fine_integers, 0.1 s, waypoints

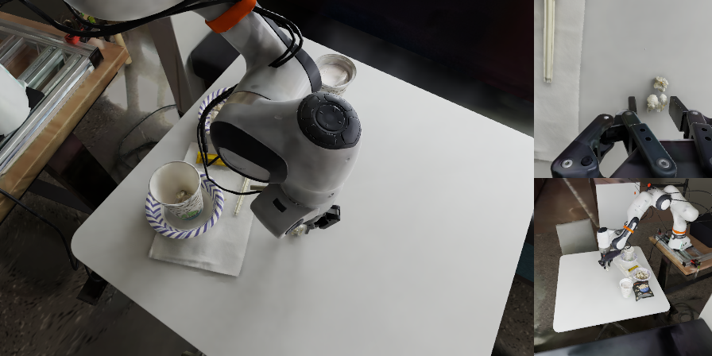R 684 17 25, -2 0 -100, 95 32 -2, 42. Camera 712 -207 653, -17 42 -89, 92 38 1
68353,1690,2479,-18227,-25388,239,4177

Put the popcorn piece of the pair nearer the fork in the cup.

69116,1587,1633,-18384,-25422,12,4188
